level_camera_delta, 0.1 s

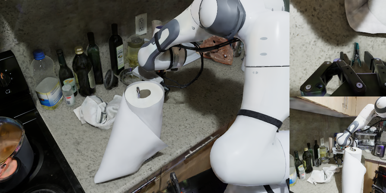R 39 820 847, -11 98 -15, -77 1 64, 47. Camera 846, 0 69 73, 100 0 0

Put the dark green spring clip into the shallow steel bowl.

R496509508501500500495
